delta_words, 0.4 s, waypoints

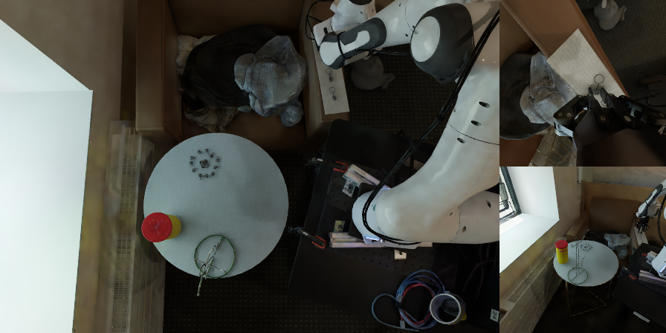R 289 1071 570, -1 100 0, 84 1 -55, 26. Camera 1011, 0 99 15, 100 0 0

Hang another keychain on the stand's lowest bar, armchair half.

R right 2 up 9 near 3 tipnear 1 close 26
